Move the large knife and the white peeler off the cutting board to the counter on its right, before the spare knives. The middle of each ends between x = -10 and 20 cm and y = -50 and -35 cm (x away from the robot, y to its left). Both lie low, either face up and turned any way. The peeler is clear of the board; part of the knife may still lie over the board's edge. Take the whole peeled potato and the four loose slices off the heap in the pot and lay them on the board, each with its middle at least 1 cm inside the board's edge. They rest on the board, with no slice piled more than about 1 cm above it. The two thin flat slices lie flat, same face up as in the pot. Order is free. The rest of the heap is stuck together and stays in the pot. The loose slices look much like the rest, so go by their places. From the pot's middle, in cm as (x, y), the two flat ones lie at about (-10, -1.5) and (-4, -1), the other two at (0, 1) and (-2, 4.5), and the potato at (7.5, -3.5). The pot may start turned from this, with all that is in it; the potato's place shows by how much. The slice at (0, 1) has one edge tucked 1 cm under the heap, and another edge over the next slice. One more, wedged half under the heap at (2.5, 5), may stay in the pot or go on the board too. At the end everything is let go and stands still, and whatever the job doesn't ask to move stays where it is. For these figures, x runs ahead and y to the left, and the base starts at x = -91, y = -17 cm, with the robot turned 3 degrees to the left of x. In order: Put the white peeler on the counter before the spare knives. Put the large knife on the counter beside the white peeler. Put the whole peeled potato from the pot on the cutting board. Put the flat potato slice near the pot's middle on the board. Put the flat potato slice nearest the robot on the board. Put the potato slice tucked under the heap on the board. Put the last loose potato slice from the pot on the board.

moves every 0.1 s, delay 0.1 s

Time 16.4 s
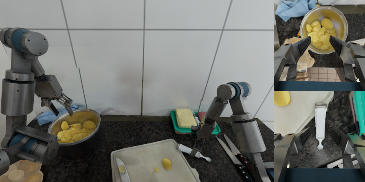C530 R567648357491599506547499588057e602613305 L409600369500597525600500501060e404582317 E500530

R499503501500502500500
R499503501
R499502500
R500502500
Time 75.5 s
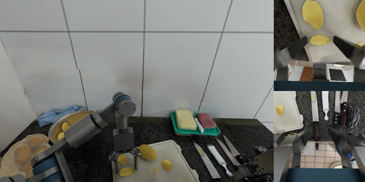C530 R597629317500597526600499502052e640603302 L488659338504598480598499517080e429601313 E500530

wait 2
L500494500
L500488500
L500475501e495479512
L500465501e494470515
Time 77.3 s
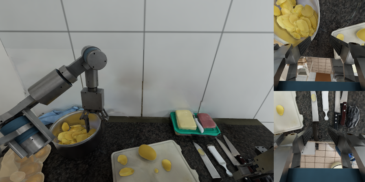C530 R597629317500597526600499502052e640603302 L449619364490599495600509498059e409568324 E500530

L480485515503502502500
L494496504
hold
hold
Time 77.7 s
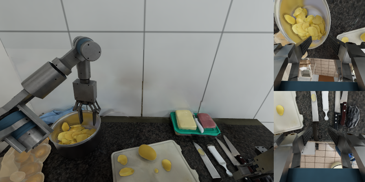C530 R597629317500597526600499502052e640603302 L441613369488599499599512495054e407565324 E500530

L497506505500500499500e498505500
L487521518501501498500e494516499
L472539530e490529497
L458553534501500500500e487537495
L450557530501500501500e486539493
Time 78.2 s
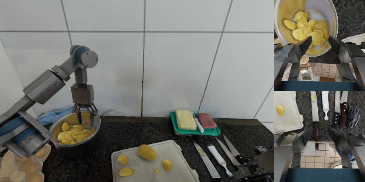C530 R597629317500597526600499502052e640603302 L433624378489599500599511493054e405572324 E500530

L451552522501500503500e488534492
L466535512500500503500e493522494
L486514504e498508498
L497502501
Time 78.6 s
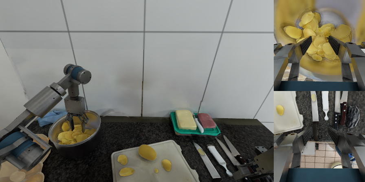C530 R597629317500597526600499502052e640603302 L417643385486599500599514493054e400584321 E500530

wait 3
L499502500
L499504500500501500500
L500505500
L499504500
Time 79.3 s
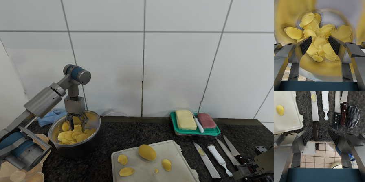C530 R597629317500597526600499502052e640603302 L417643385487599500599513492054e400585321 E500530

L499504500
L500504501500501500500
L500504500
L500503500
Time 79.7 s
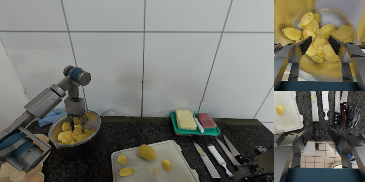C530 R597629317500597526600499502052e640603302 L416644385487599501599513491054e400586321 E500530

L500503500
L500503500
L500503500e505506499
L500503500e505506499
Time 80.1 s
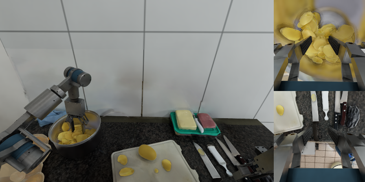C530 R597629317500597526600499502052e640603302 L416645386487599501599513491054e400586320 E500530

L501503500
L500503500
L500503500
L500500500
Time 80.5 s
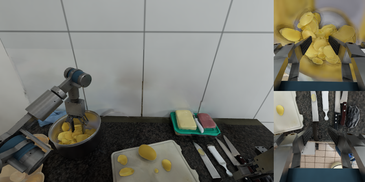C530 R597629317500597526600499502052e640603302 L416646386486599501599514491054e401587320 E500530

L500500500
L500500500
L501499500
hold
L500499499500500500493
L500498499500500500493
L500498499500500500487
L500498500500500500492
L500499500500500500480
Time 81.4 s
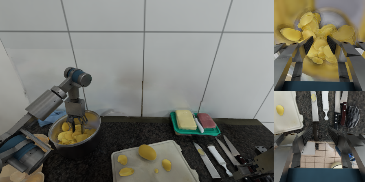C530 R597629317500597526600499502052e640603302 L416646386486599501599514491043e401587320 E500530

L500500500500500500484
L501501500500500500485
L501501500500500500485
L500500500500500500485
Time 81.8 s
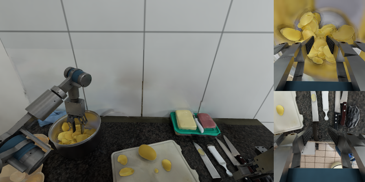C530 R597629317500597526600499502052e640603302 L416646386486599501599514491040e401587320 E500530

hold
L500499500
L499499502
L499500504
L499499504
L499499504
L500500503
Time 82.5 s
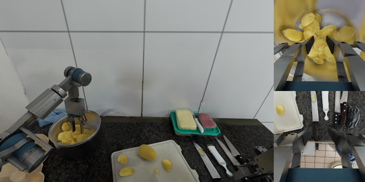C530 R597629317500597526600499502052e640603302 L415645387486599501599514491040e401586321 E500530

L500500503
L499500504
L499499504
L500499504
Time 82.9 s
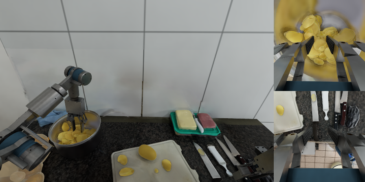C530 R597629317500597526600499502052e640603302 L415645388486599501599514492040e402584321 E500530

L500499504
L499499504
L499500504
L499500503e506499500
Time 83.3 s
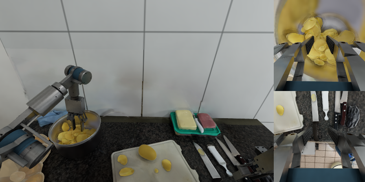C530 R597629317500597526600499502052e640603302 L415645390486599501599514492040e402583322 E500530

hold
hold
hold
hold
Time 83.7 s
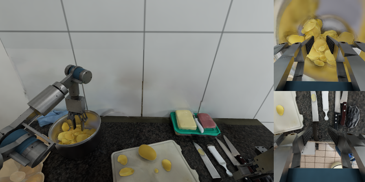C530 R597629317500597526600499502052e640603302 L415645391487599501599513491040e404582322 E500530

L500496501
L500490501
L500480501
L500472501
L513470488500500499490
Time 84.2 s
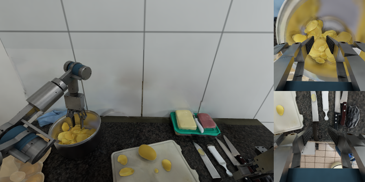C530 R597629317500597526600499502052e640603302 L415639391486599501599514491040e404579322 E500530

L527472475500500498490
L532474470500501497490
L532474469
L531474470499500498490
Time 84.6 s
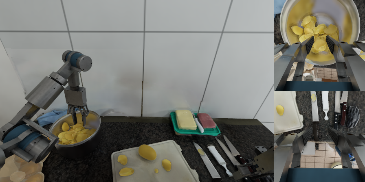C530 R597629317500597526600499502052e640603302 L425626381489599501599511491040e408579322 E500530

L532473470499500497490
L532473470
L532473470500501498490
L532473470500501497490e512489501
